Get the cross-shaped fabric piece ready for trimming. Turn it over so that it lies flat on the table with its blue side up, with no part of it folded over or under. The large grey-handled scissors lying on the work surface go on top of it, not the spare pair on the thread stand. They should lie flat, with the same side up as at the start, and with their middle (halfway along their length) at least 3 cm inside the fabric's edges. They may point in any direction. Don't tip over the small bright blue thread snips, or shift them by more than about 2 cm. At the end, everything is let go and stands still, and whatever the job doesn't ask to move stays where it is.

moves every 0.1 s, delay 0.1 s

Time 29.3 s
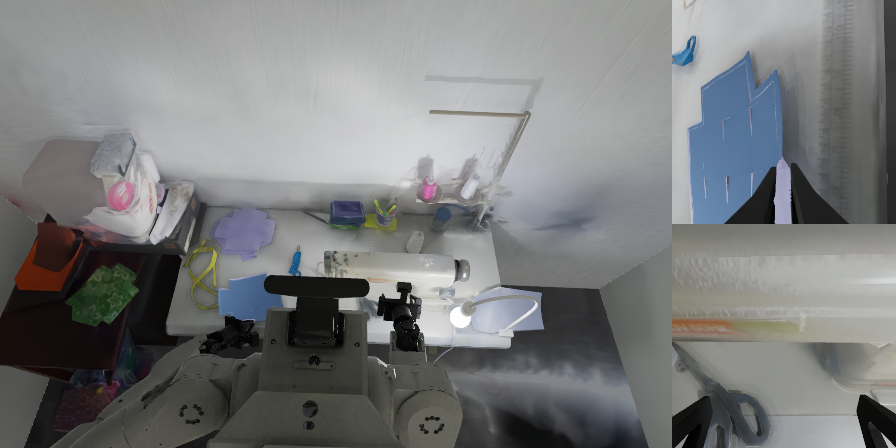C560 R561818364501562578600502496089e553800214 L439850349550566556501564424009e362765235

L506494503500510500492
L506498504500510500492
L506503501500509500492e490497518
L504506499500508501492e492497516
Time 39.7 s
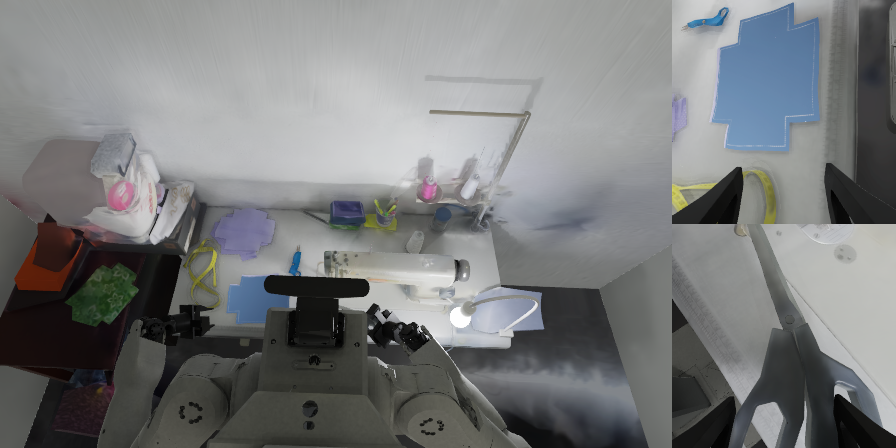C560 R541842346450577540563501578060e621781231 L410827346559571538507543410050e387779217

hold
R485499501500497500490
R470499501500494500490
R462496503501493500490
R463494505501493500490
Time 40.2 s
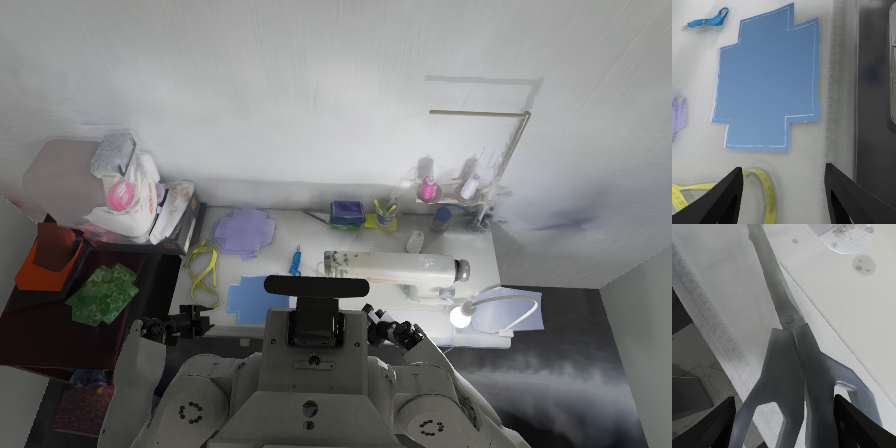C560 R534843345449578537559501581060e619784235 L410827346559571538507543410050e387779217

R463495505501493500490
R463495506501493501490
R463496505501493501490
R464496504501493500490
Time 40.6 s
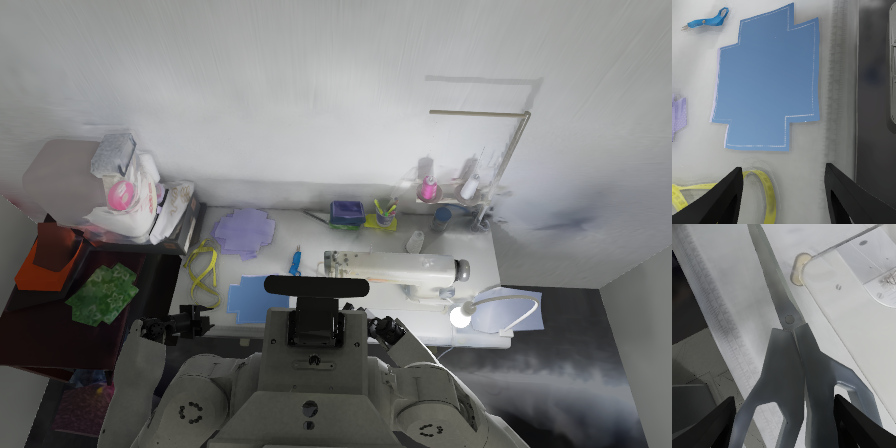C560 R519842346445577532551501586060e615791243 L410827346559571538507543410050e387779217

R463495504501493500490
R463495506501493501490
R463496507501493501490
R463497507501493500490
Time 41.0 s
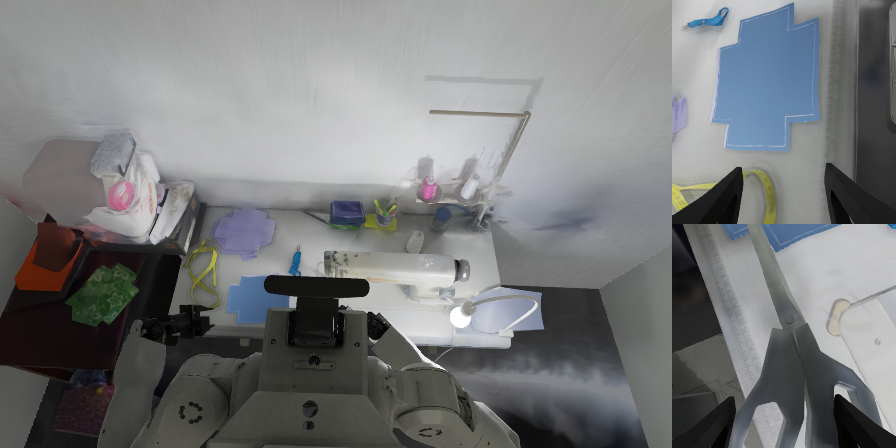C560 R505841346442577526542501591060e609797252 L410827346559571538507543410050e387779217

R463498508501495500490
R463498510501496501490
R462498510500496501490
R462499510500497501490
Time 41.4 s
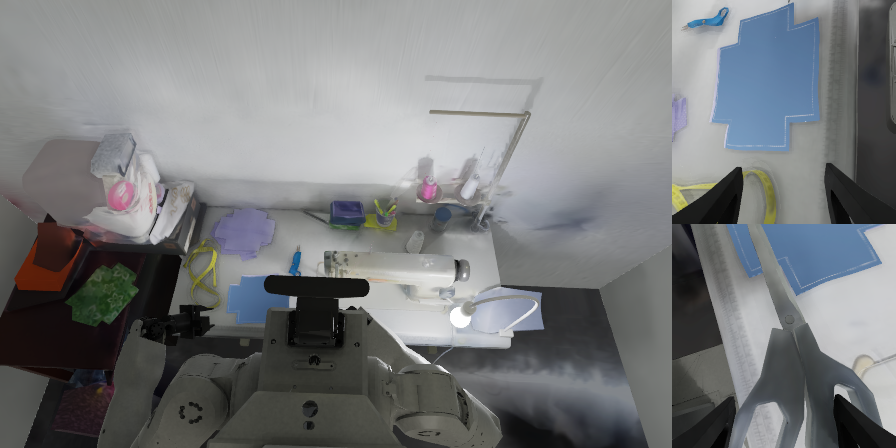C560 R490842349440577522535500594060e601804262 L410827346559571538507543410050e387779217

R462499512501497500490
R462499511501497500490
R462500512500496501490e466513520
R463501513500497501490e465512518
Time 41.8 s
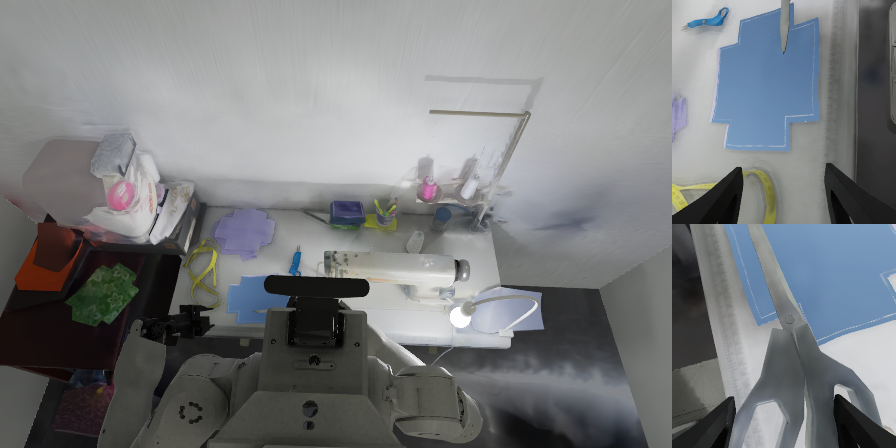C560 R476843352440578519530500595060e591809271 L410827346559571538507543410050e387779217

R462502513500497501490
R464506515
R469509517
R474510515
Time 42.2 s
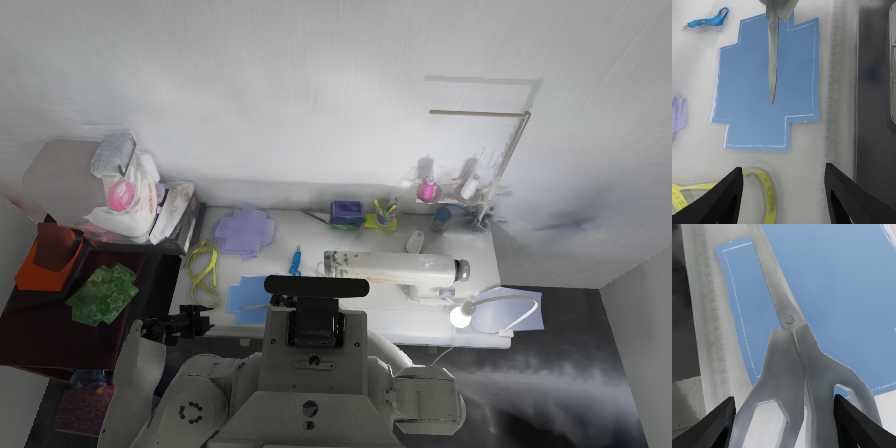C560 R463846357439577516527501596060e579812279 L410827346559571538507543410050e387779217

R480510512
R485509511
R488508508e482503499
R491506507e484503497
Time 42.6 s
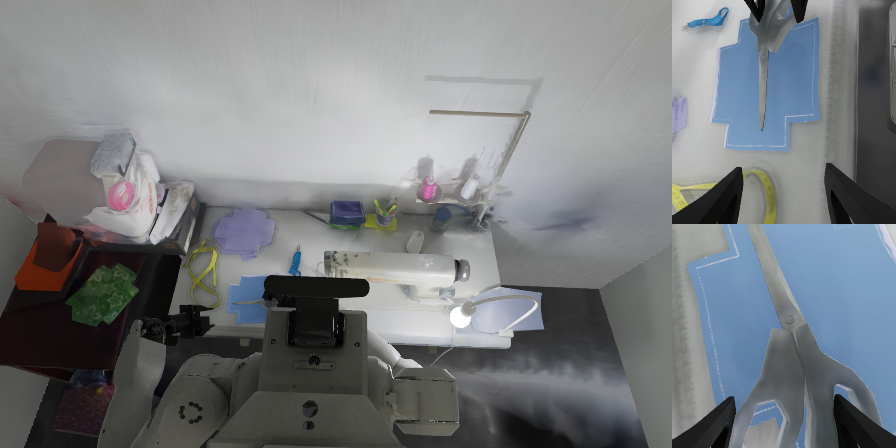C560 R457850363439578517527501596060e571814282 L410827346559571538507543410050e387779217

R490504503
R492505501
R495504500
R498504499
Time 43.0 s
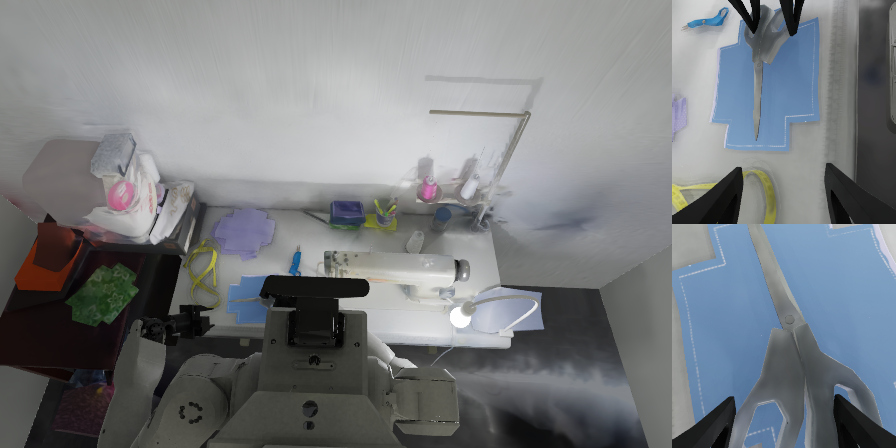C560 R454852365439577517527500596060e567814283 L410827346559571538507543410050e387779217

R498505499
R498507499e492502491
R498506498e491502490
R497503496
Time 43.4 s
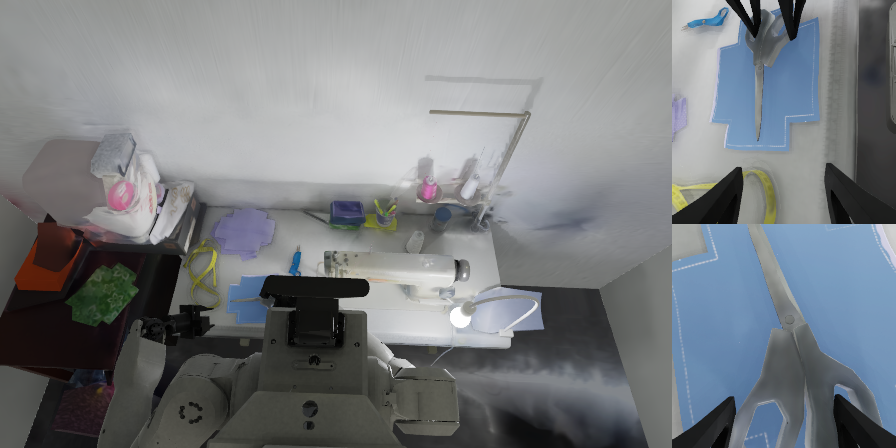C560 R454854367439577518527499596060e566815282 L410827346559571538507543410050e387779217

R498502495
R499501497
R499501497
R499501497
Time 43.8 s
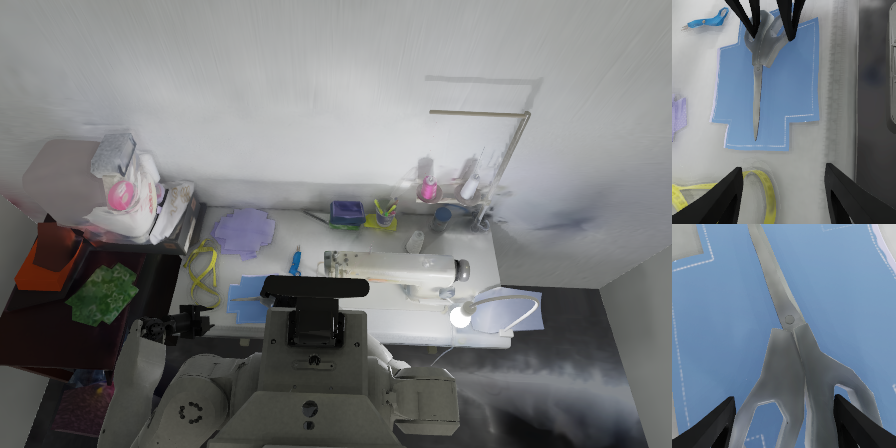C560 R454854367439577518527499596060e565815281 L410827346559571538507543410050e387779217

R500501498
hold
hold
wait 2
R500500499500500500514
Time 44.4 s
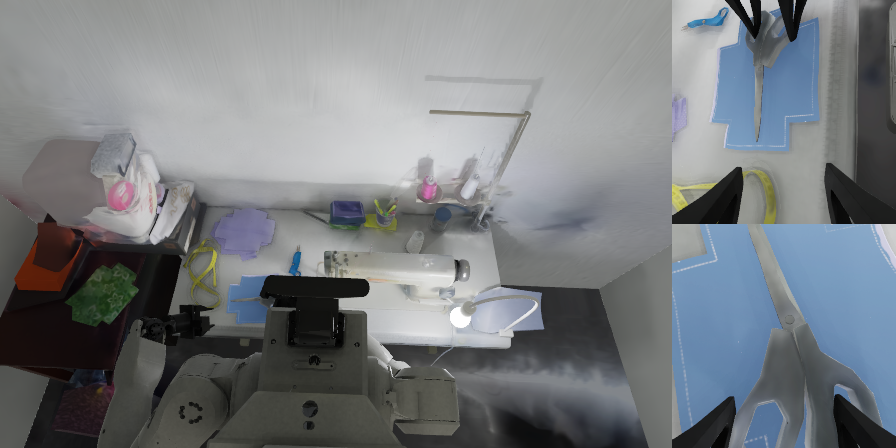C560 R454854366439577518527499596060e565815281 L410827346559571538507543410050e387779217

R500500500500500500511
R500500500500500500510
hold
hold
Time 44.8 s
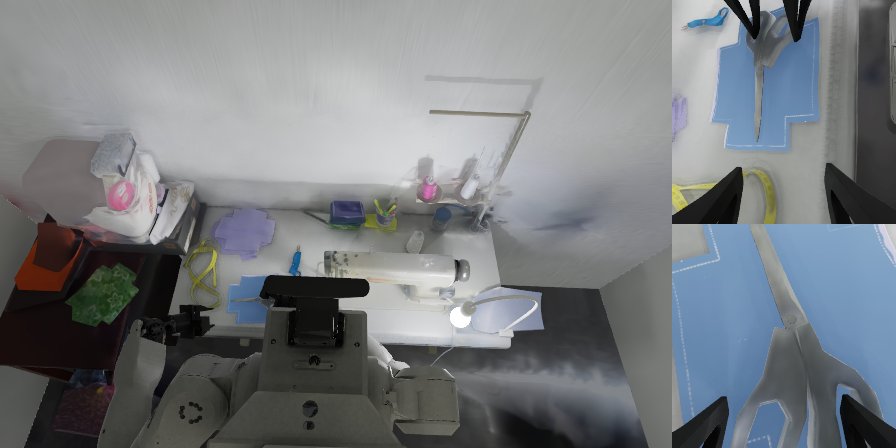C560 R454854366438577517527500596069e565815281 L410827346559571538507543410050e387779217

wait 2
R504488500
R508475498
R512460491
R518456486
R520451481
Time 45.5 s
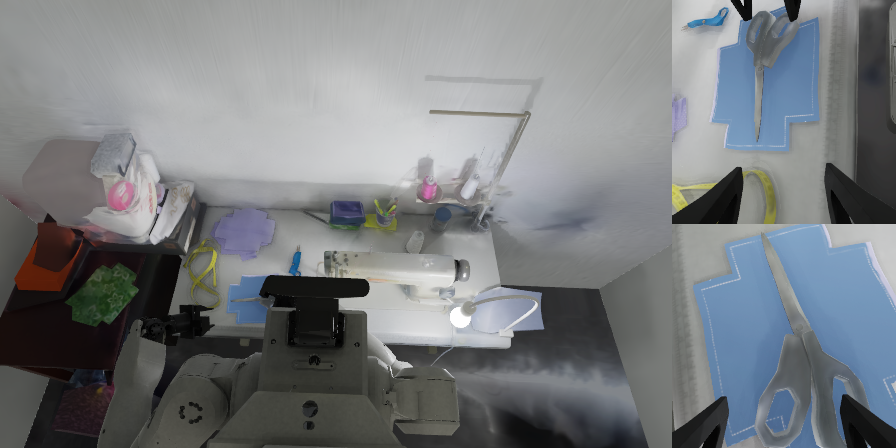C560 R455843363438576517527500596069e567815279 L410827346559571538507543410050e387779217

R521450479e481504456
R512471484
R498487486e483502477
R495497491
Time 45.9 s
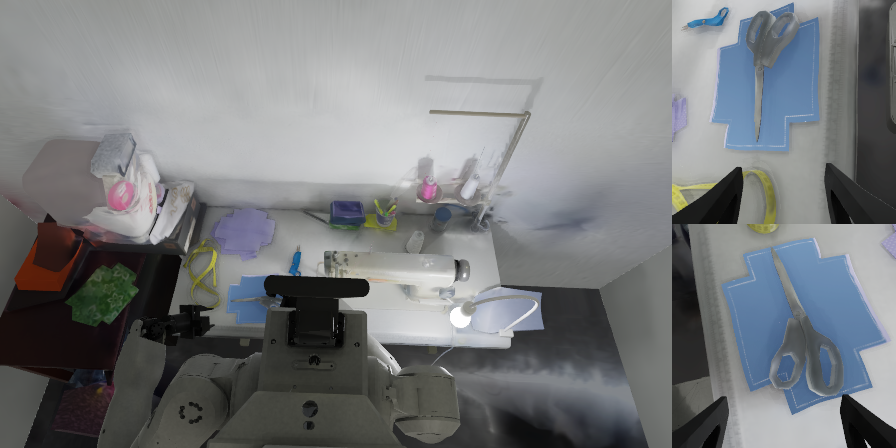C560 R462828358439577518527499596069e566815271 L410827346559571538507543410050e387779217

hold
R502499503
R501499502
hold
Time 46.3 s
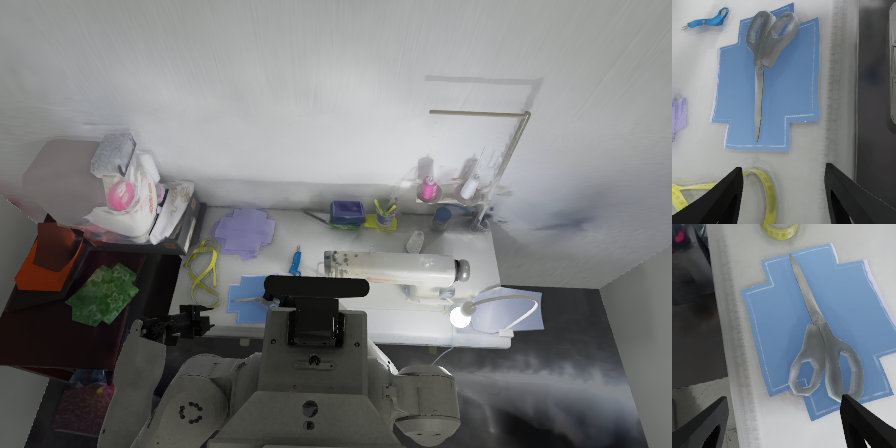C560 R461828355438576516526501597069e564815268 L410827346559571538507543410050e387779217

hold
hold
hold
hold
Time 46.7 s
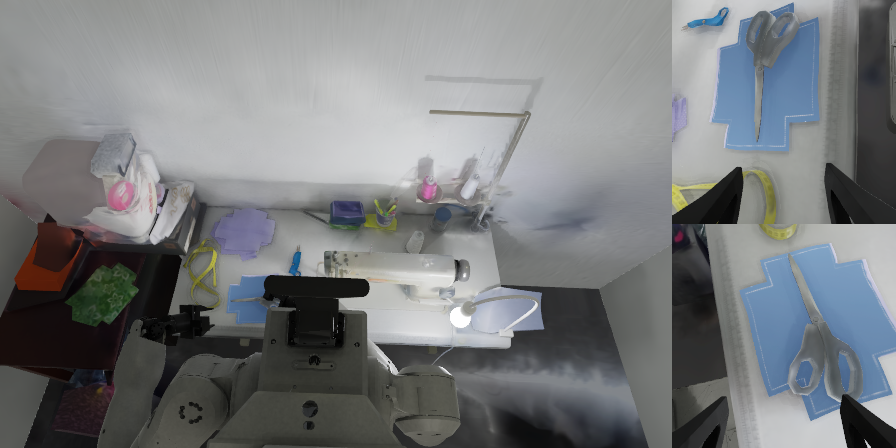C560 R461828355438577516526501597069e564815269 L410827346559571538507543410050e387779217

hold
hold
hold
hold
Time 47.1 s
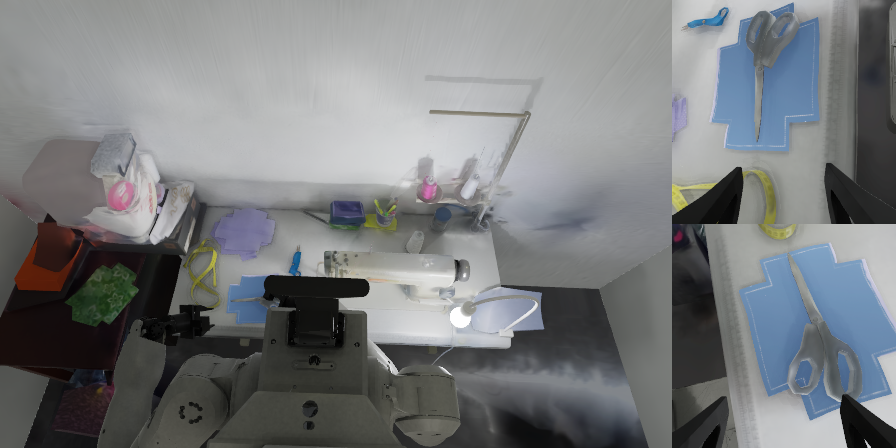C560 R461828355438577516526501596069e564815269 L410827346559571538507543410050e387779217

hold
hold
hold
hold
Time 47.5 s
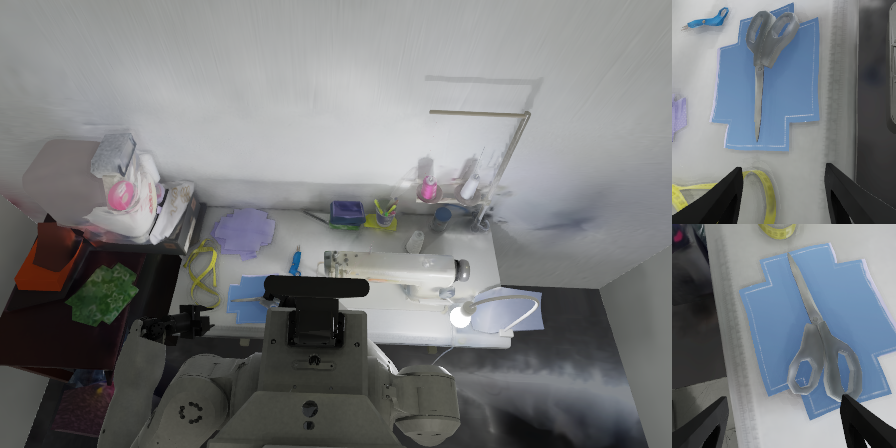C560 R461828355438577516526501596069e564815269 L410827346559571538507543410050e387779217

done
